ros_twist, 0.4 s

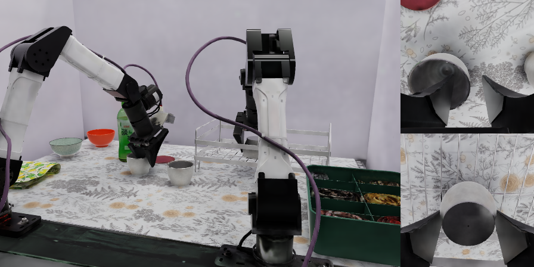R 495 -210 86, 49 0 -87, 0 -100 0, 77. L 395 111 46, 43 -17 -89, -37 -93 0, 43. Camera -545 -325 374, 94 27 -23, 27 -96 0

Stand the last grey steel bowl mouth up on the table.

right_twist: {linear: {x: 0.002, y: 0.068, z: 0.157}, angular: {x: 0.29, y: -0.05, z: 0.01}}
right_gripper: {position: 0.035}
left_twist: {linear: {x: -0.017, y: -0.012, z: 0.098}, angular: {x: -0.24, y: -0.05, z: 0.02}}
left_gripper: {position: 0.044}
